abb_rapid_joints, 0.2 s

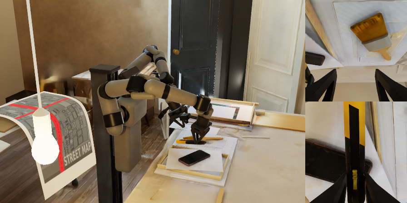R joints -113 26 -106 -65 30 -63 -75, 434 -81 102, -20 4 -98, 15 99 1, 24. L joints -131 63 -101 -138 -19 -15 -56, 330 45 121, 53 0 -85, 0 100 0, 53. Torso joints 458. Base. Camera 805 -1522 834, -36 87 -34, 92 38 0
T_ROB_R: MoveAbsJ [-112.8,25.7,-106.3,-64.7,30.5,-63.1,-75.3], vmax, fine, tool0;
T_ROB_R: g_MoveTo 24.2;
T_ROB_L: MoveAbsJ [-131.1,62.7,-100.5,-138.0,-19.0,-15.0,-56.0], vmax, fine, tool0;
T_ROB_L: g_MoveTo 52.6;
Set_torso [458.1];
Set_base [0.0,0.0,0.0];

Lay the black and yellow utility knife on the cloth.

T_ROB_R: MoveAbsJ [-113.9,29.7,-109.3,-66.9,31.0,-61.5,-74.2], vmax, fine, tool0;
T_ROB_R: g_MoveTo 0.0;
T_ROB_L: MoveAbsJ [-130.3,66.7,-101.0,-133.8,-19.8,-24.0,-54.7], vmax, fine, tool0;
T_ROB_L: g_MoveTo 53.8;
